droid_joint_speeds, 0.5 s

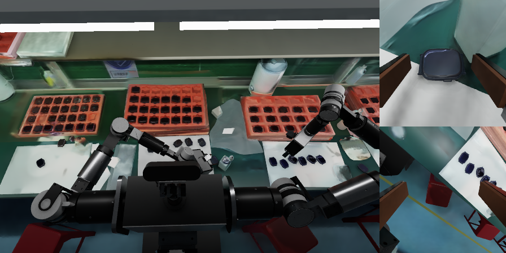R joints 55 31 -10 -115 132 111 20, 219 -493 394, 1 1 -100, 66 -75 0, 74. L joints 0 114 22 -90 143 -46 98, 309 -195 39, 33 -67 -66, -89 -45 0, 61. Camera -146 -42 1271, 49 -2 -87, -3 -100 1

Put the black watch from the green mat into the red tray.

[0.00, 0.00, 0.00, 0.00, 0.00, 0.00, 0.00, 0.00, 0.17, -0.04, -0.04, 0.05, 0.06, -0.04, 0.14, 0.18]
